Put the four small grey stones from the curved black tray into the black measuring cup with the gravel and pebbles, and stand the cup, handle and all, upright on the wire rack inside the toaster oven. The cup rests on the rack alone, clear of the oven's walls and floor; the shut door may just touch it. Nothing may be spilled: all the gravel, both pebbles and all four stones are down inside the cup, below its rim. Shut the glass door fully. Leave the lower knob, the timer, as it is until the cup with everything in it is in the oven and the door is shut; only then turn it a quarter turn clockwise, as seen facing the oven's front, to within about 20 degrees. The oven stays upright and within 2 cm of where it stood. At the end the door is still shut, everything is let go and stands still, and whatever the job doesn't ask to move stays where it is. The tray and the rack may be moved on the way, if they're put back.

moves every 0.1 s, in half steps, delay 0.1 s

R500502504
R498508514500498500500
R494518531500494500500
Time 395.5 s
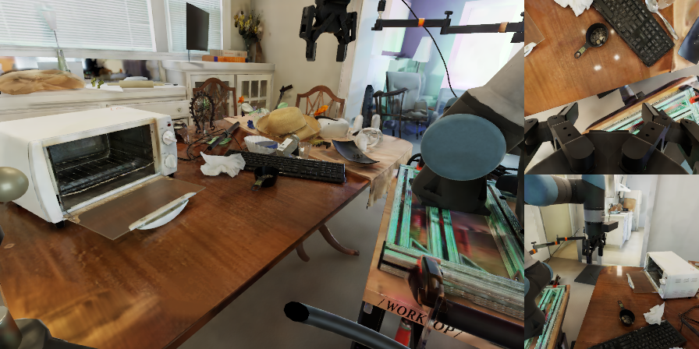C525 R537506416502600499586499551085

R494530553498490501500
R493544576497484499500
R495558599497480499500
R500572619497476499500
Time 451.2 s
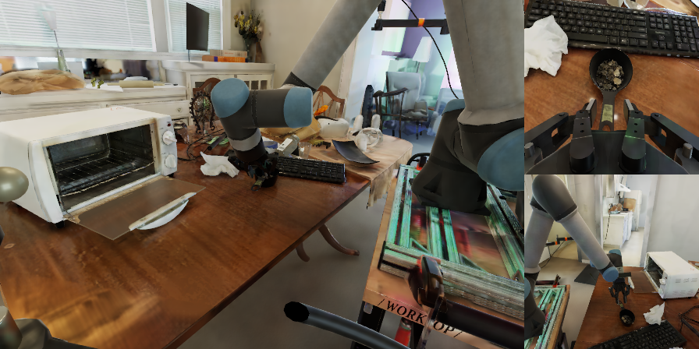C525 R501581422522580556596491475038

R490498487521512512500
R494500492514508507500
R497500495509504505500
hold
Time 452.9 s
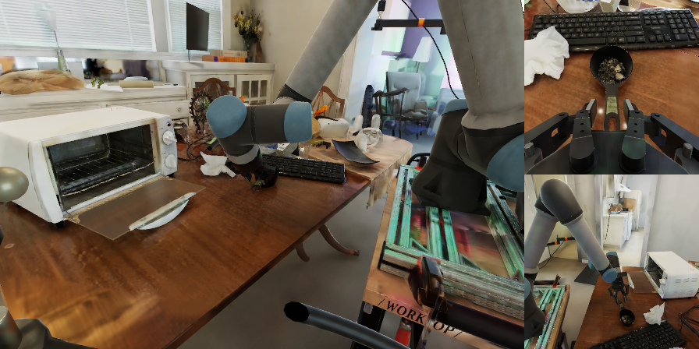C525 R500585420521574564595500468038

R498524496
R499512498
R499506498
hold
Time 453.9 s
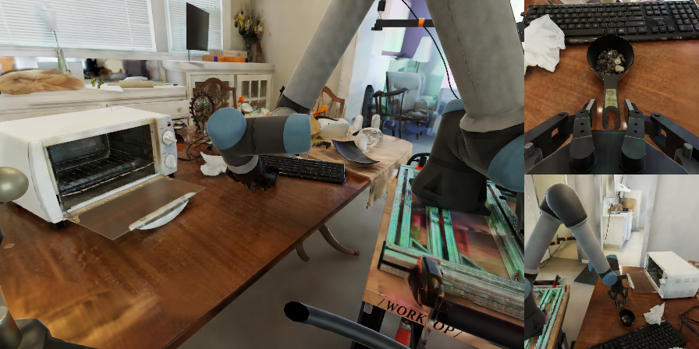C525 R500589419521574564595500468038

R498498501500500500462
hold
R500498500500500500475
R500498500500500500481
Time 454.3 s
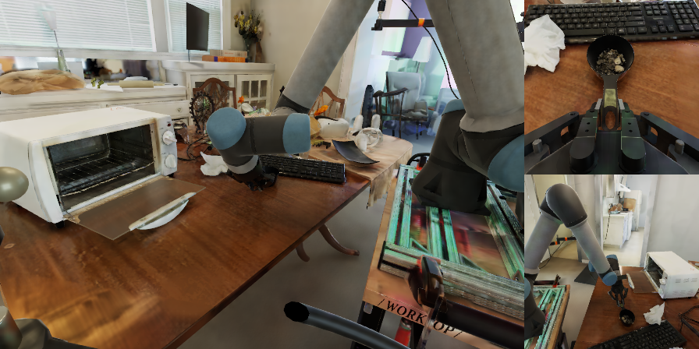C525 R500589419521574564595500468019

R500498500500500500481
R500498500500500500481
R500484500
R498472501
R497460499
R495452498500498500490
R482452495500488500490
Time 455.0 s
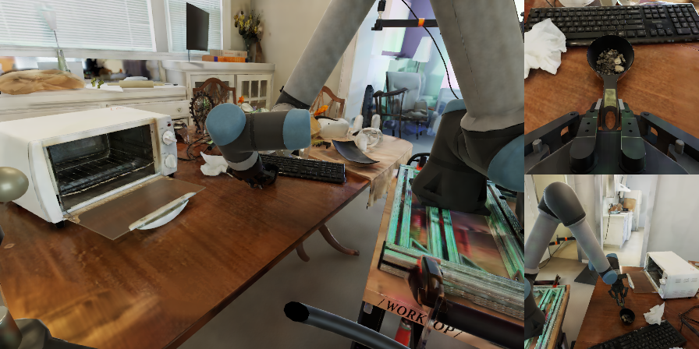C525 R500586419522574564595500468019

R469456490500478500490
R461462487500468500490
R456466485500462500490
R456470485500460500490
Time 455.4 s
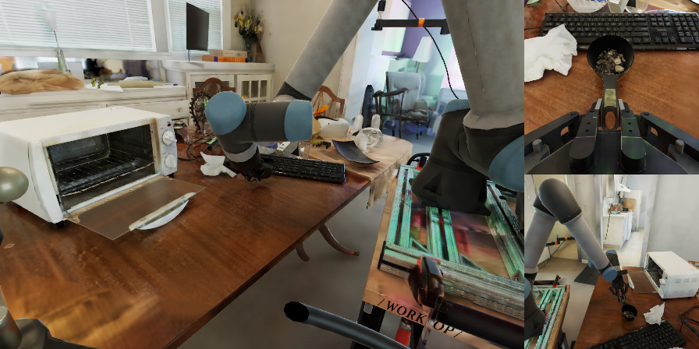C525 R497581418517574565597500475019

R458472484500458500490
R459474483500456500490
R465476485500458500490
R464478484500456500490
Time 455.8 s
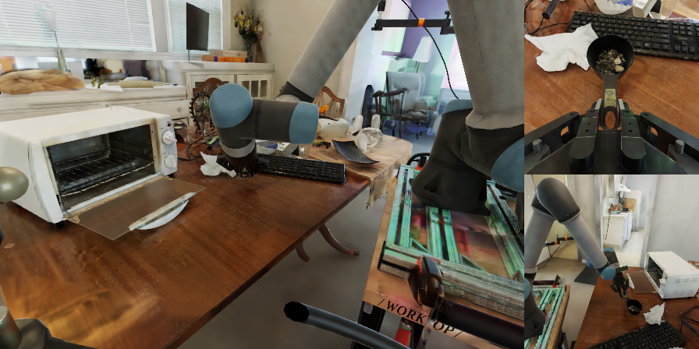C525 R491578417505574567600500492019

R464478484500454500490
R469480486500460500490
R467480485500458500490
R467478485500456500490
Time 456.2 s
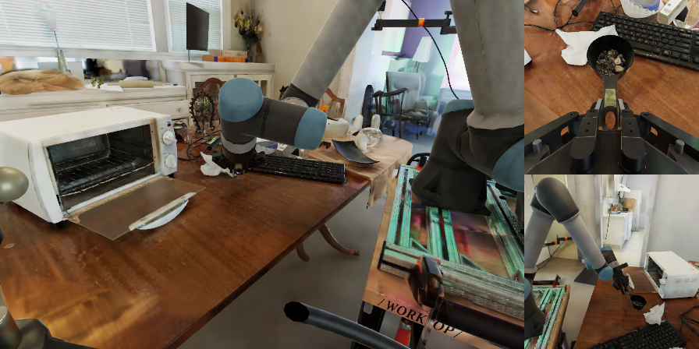C525 R487575415493575566599500510019

R469482486500460500490
R468480484500458500490
R467480485502456499490
R472482487502460499490
